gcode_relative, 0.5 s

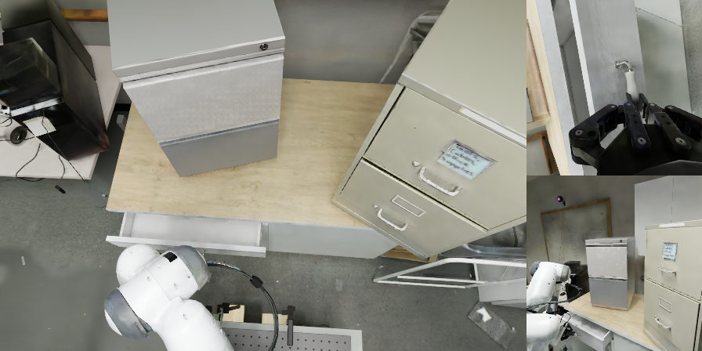R 384 263 -82, 74 -27 -62, -59 19 -78, 15. Camera 196 -58 1299, 36 3 -93, 6 -100 -1

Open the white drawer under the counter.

G91 G1 X-58.3 Y1.1 Z0.4 A0.8 B1.8 C0.2 S0.4
